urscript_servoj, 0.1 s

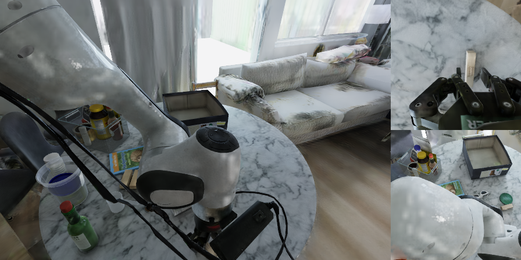R joints -34 29 -9 -119 12 148 -127, 425 -403 42, 0 0 -100, -96 27 0, 42. Camera 200 -513 570, 68 46 -57, 56 -83 1
servoj([-0.5855, 0.5104, -0.1639, -2.0733, 0.2021, 2.5872, -2.2080])
rq_move(133)

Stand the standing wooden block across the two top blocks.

servoj([-0.5862, 0.5163, -0.1609, -2.0811, 0.2079, 2.6006, -2.2132])
rq_move(132)
